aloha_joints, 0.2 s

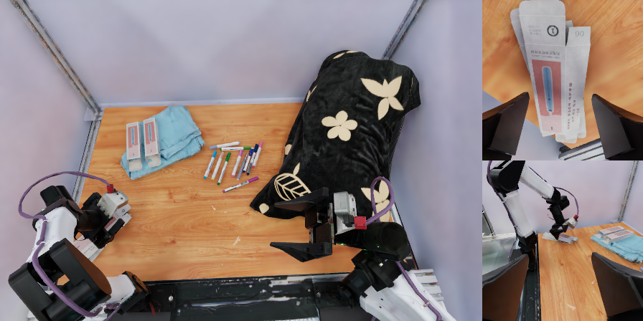R joints 33 33 27 28 -46 15, 127 -69 336, 15 96 24, 99 -15 -2, 81. L joints 39 82 45 -43 16 82, 203 450 44, 29 -13 -95, -68 -73 -11, 87. Camera -34 21 902, 49 -2 -87, -2 -100 1
[0.687, 1.433, 0.788, -0.755, 0.288, 1.432, 0.99, 0.575, 0.583, 0.463, 0.482, -0.805, 0.270, 0.92]

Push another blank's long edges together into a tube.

[0.684, 1.474, 0.753, -0.666, 0.286, 1.426, 1.00, 0.575, 0.583, 0.463, 0.482, -0.805, 0.270, 0.93]
